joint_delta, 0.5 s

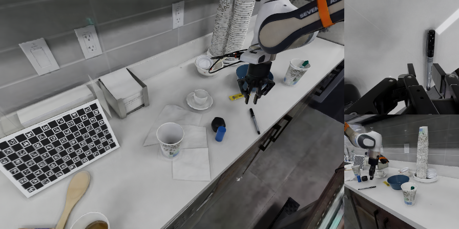R joints -3 10 0 -125 8 121 -140, 489 9 79, -22 14 -97, -72 -70 6, 28. Camera 273 600 581, 52 -43 -74, -63 -78 1

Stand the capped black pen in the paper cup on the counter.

R462482507466516523401499
